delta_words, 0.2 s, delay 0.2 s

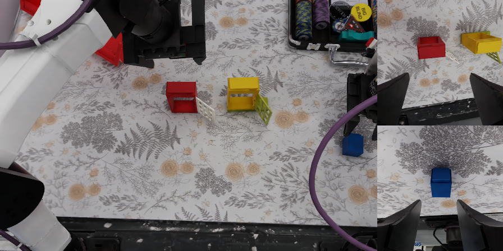R 300 638 236, -3 100 -2, 98 2 -19, 50. L -68 495 336, 17 90 40, 98 -16 -7, 90. Camera 705, -8 92 37, 100 8 0

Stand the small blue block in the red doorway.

R right 1 down 15 near 3 tipnear 4 close 1 L right 0 tipaway 0 open 1
